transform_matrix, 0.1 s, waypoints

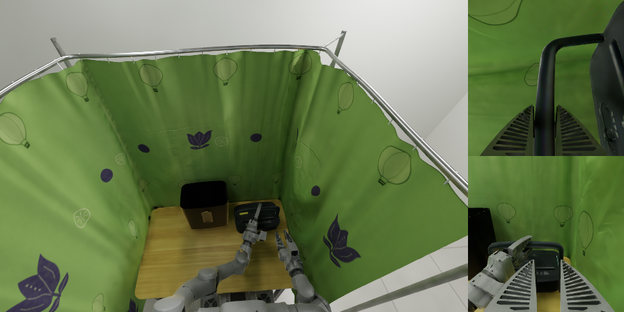R 411 -258 303, 93 4 -36, 4 -100 1, 40. L 633 -179 215, 90 -42 12, 13 -1 -99, 37. Camera -51 27 1428, 69 -4 -72, -6 -100 -1
right matrix: 0.360 0.041 0.932 0.411 0.020 -0.999 0.037 -0.258 0.933 0.006 -0.361 0.303; gripper: 0.040
left matrix: -0.413 0.133 0.901 0.633 -0.909 -0.008 -0.416 -0.179 -0.049 -0.991 0.125 0.215; gripper: 0.037

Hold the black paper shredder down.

right matrix: 0.359 0.040 0.932 0.411 0.020 -0.999 0.036 -0.258 0.933 0.006 -0.360 0.303
left matrix: -0.414 -0.059 0.908 0.659 -0.910 -0.006 -0.415 -0.174 0.029 -0.998 -0.051 0.207; gripper: 0.046
